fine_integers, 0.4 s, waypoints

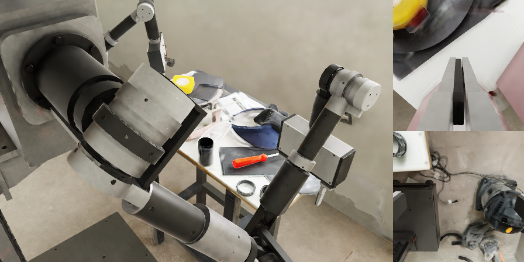R 397 -421 166, 0 0 -100, -2 -100 0, 82. L 483 269 96, 10 -8 -99, -60 -80 0, 0. Camera -158 -720 795, 49 61 -62, 78 -63 0
39660,-42130,16556,-31372,256,-27,8200,48266,26920,9635,29316,-9809,1928,0

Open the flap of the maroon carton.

39659,-42068,16563,-31360,245,-33,8200,47740,27421,7303,29347,-9845,1813,0
